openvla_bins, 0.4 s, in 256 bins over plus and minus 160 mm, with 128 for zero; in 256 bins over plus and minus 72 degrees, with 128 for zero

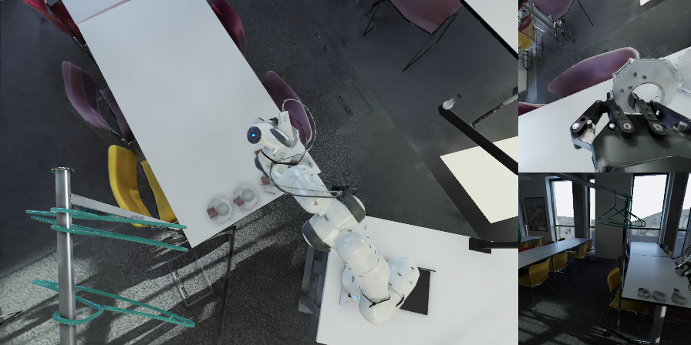R 115 -212 1446, 40 -20 89, 22 97 12, 36. Camera 1442, 0 -26 -97

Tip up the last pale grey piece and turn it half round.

128 123 110 158 157 121 2
